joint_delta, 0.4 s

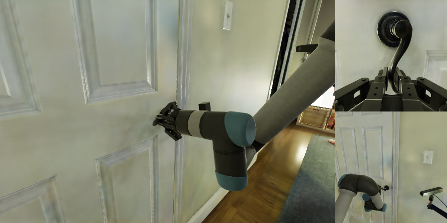R joints -178 -37 98 -230 -98 89, 782 131 145, 97 -10 -21, -21 -2 -98, 11. Camera 407 526 357, 62 -71 -32, -75 -66 1

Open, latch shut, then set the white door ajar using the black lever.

R496503492506516502490
